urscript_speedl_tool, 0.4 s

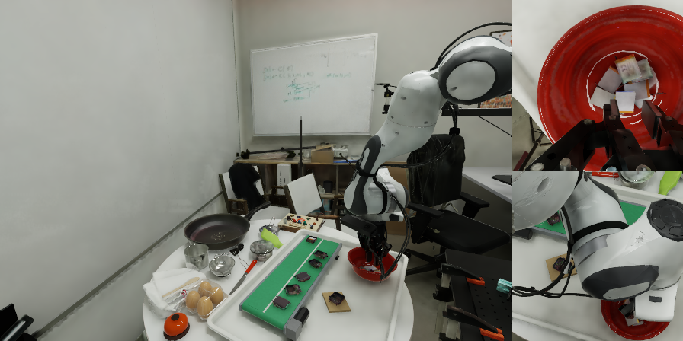R 402 554 815, 2 100 -5, -39 5 92, 30. Camera 604, -1 24 97, 100 4 0

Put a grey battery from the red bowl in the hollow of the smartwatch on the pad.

speedl(in_tool([0.000, 0.001, 0.020, 0.01, 0.00, -0.01]), a=5)
rq_move(168)
